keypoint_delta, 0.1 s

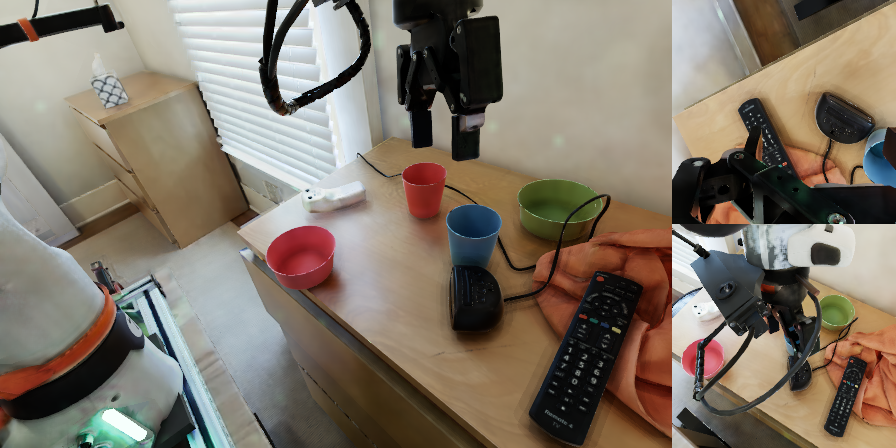R 70 183 321, -4 95 -32, -24 30 92, 88. Camera 441, -11 61 78, 98 18 0

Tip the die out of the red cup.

R512527542517483484545503481
